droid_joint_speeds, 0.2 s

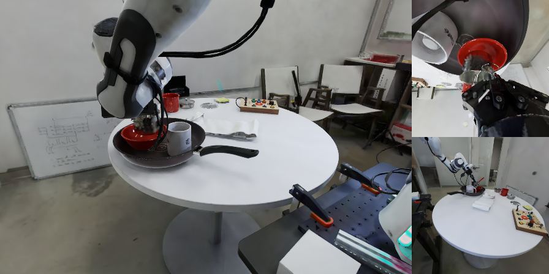R joints 68 60 -45 -95 18 162 50, 706 318 122, 55 -19 -81, 33 94 0, 6. Camera -18 480 402, 75 -47 -45, -52 -85 2

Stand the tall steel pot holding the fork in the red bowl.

[-0.02, 0.13, 0.02, 0.07, 0.03, 0.03, 0.06, 1.00]
